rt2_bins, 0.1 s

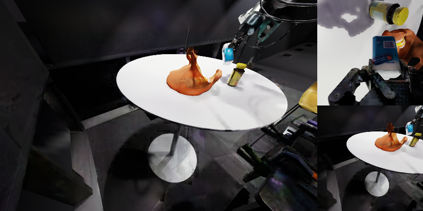R 618 -130 147, 4 67 -74, -38 70 61, 58. Camera 288 515 259, 65 -44 -62, -53 -85 4

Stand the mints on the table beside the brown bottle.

0 125 124 127 128 119 139 203
